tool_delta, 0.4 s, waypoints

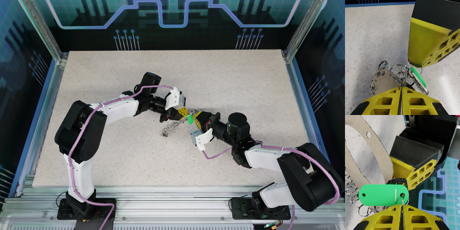R 81 804 462, -74 23 64, -15 -97 18, 3. L 43 821 483, 89 44 -8, -9 1 -100, 2. Camera 953, -1 86 50, 100 1 0

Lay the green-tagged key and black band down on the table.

R505503502495504499497 L504499495502507499498
